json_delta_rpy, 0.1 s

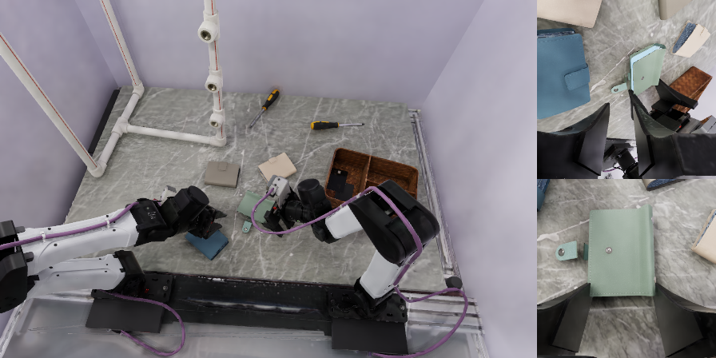R 244 -41 19, 33 79 -51, 92 -39 0, 74. L 181 100 88, 55 -26 -79, 71 -36 61, 31. Camera -180 -46 910, 52 2 -85, 7 -100 2

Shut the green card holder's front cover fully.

{"right": {"position": {"x": -0.3, "y": -0.1, "z": -0.8}, "grip": 0.80}, "left": {"position": {"x": -2.4, "y": -3.9, "z": -1.2}, "rotation": {"roll": -0.1, "pitch": 0.0, "yaw": -1.2}, "grip": 0.42}}
